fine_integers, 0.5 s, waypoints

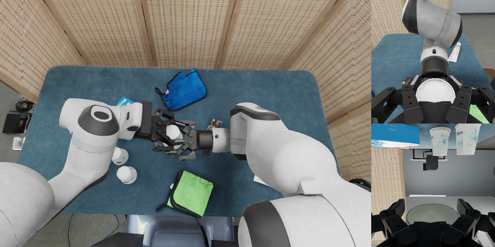R 453 61 174, -8 100 0, -100 -8 0, 85. L 455 18 252, 7 -86 -50, -100 -8 0, 46. Camera 251 -3 873, 36 1 -93, 8 -100 2
45267,6128,17370,-12673,11714,12615,8473,45524,1843,25212,16541,-15281,9598,4572

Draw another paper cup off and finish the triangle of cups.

45267,6124,17372,-12674,11711,12613,8465,45574,2118,25043,16516,-15296,9579,4600
